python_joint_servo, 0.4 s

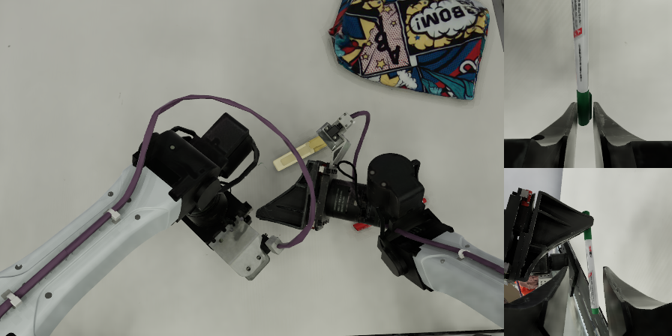R joints 25 92 29 40 -44 56, 255 -29 111, 30 92 -27, 20 -34 -92, 32. L joints -41 108 85 -69 14 95, 255 68 85, -19 -17 -97, -69 72 1, 13. Camera 143 0 758, 27 -1 -96, -4 -100 -1
right.servo_j([0.437, 1.613, 0.510, 0.700, -0.770, 0.980])
right.gripper.move(0.032)
left.servo_j([-0.718, 1.881, 1.476, -1.201, 0.247, 1.651])
left.gripper.move(0.013)

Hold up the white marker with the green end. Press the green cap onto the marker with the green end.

right.servo_j([0.292, 1.386, 0.602, 0.209, -0.589, 0.932])
left.servo_j([-0.711, 1.934, 1.315, -0.972, 0.253, 1.658])
left.gripper.move(0.000)
